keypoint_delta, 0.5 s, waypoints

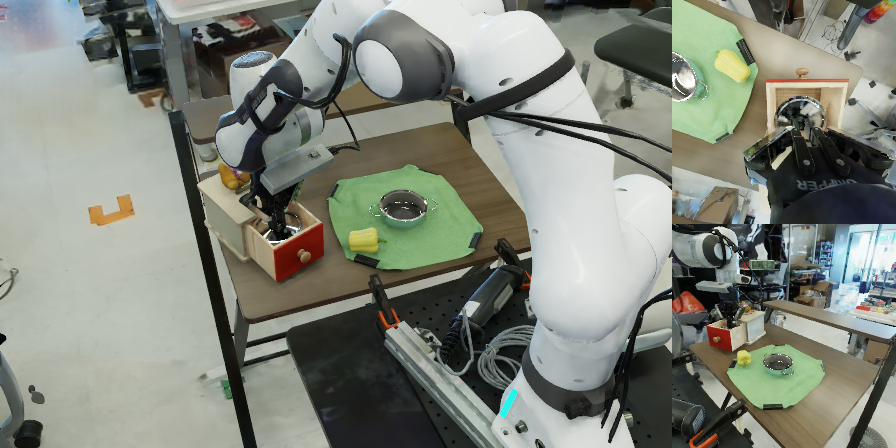R -114 959 1037, 7 100 -5, -76 2 -65, 17. Camera 1044, 0 68 73, 100 0 0

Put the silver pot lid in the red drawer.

R517531476467501507492499528
